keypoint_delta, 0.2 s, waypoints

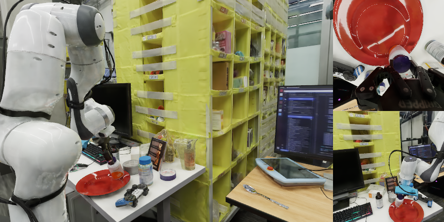R -300 378 923, 20 94 26, -30 -20 93, 46. Camera 489, -1 14 99, 100 4 0

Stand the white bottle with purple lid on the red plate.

R487481489468499512492518438
